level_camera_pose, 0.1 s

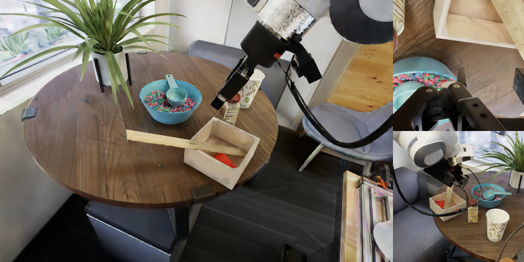R 78 256 398, -43 90 0, -31 -15 -94, 50. Camera 399, 7 66 75, 99 -10 0
R519564350457590500469485406050

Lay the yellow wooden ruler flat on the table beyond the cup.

R520564345448585496490490401050
